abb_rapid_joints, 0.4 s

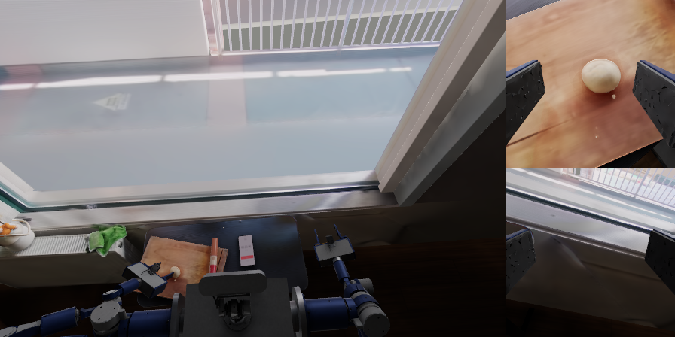R joints -138 69 119 -144 34 35 -14, 384 -397 132, 92 0 -40, 11 -96 24, 86. L joints 34 0 15 -152 -16 45 -50, 256 343 117, 47 -31 -83, -59 -81 -3, 68. Camera -107 -48 1383, 57 -2 -82, -6 -100 -2
T_ROB_R: MoveAbsJ [-138.3,69.3,119.3,-144.1,34.0,34.9,-13.7], vmax, fine, tool0;
T_ROB_R: g_MoveTo 86.0;
T_ROB_L: MoveAbsJ [33.8,-0.2,15.1,-152.3,-15.8,44.8,-50.5], vmax, fine, tool0;
T_ROB_L: g_MoveTo 68.0;

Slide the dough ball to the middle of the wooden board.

T_ROB_L: MoveAbsJ [33.1,1.2,12.5,-152.6,-24.9,47.0,-44.0], vmax, fine, tool0;
T_ROB_L: g_MoveTo 67.2;
